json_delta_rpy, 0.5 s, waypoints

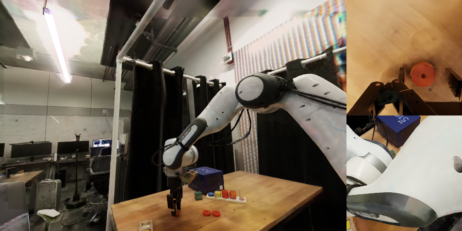R 593 213 20, -2 -1 -100, -68 73 1, 55. Camera -84 503 379, 90 -40 14, -40 -92 -5

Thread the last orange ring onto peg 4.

{"arm": {"position": {"x": 3.9, "y": 2.4, "z": -7.7}, "rotation": {"roll": 0.4, "pitch": -1.1, "yaw": 0.0}, "grip": 0.65}}
